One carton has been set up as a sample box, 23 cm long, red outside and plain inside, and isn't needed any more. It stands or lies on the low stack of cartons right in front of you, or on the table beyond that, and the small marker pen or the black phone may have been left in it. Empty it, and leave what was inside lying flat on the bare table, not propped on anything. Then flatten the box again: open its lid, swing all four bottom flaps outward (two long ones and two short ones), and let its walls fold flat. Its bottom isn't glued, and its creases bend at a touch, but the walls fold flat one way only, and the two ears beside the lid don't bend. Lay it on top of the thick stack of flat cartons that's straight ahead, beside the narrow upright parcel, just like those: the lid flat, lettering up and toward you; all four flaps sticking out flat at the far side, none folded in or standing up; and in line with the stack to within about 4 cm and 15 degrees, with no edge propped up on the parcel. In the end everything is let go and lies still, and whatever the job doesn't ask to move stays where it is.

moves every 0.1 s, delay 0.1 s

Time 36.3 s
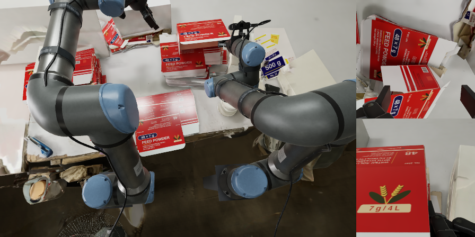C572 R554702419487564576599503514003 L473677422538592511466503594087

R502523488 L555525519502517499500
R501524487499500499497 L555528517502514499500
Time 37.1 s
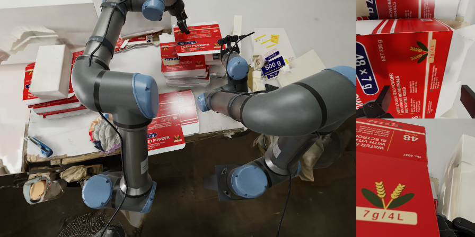C572 R552712413501563578597479516003 L510695432542590505488500599087

R498504499499499492497 L510507502
R499504499499500497497 L505504501
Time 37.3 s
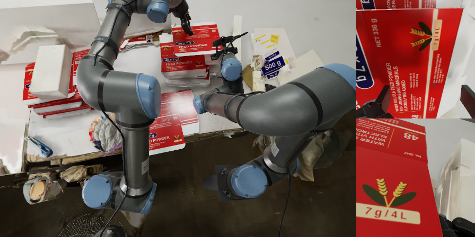C572 R552712413506562578594471516003 L513697433542590505488500599087

R501503499
R501503499
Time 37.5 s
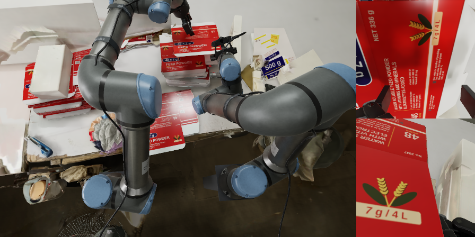C572 R551712413506562578594470516003 L514698433542590505488500599087

R501503499
R501503499
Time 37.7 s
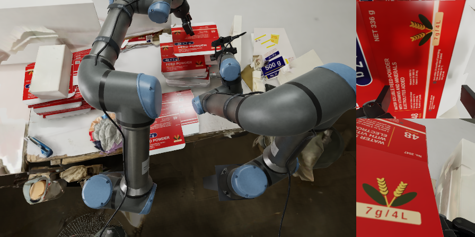C572 R551712413506562578594470516003 L514698433542590505488500599087

R500502499
R500502500
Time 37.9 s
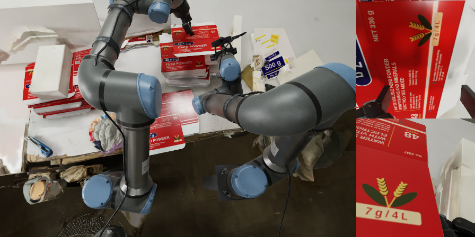C572 R552713413507562578594470516003 L514698433542591505488500599087

hold
hold
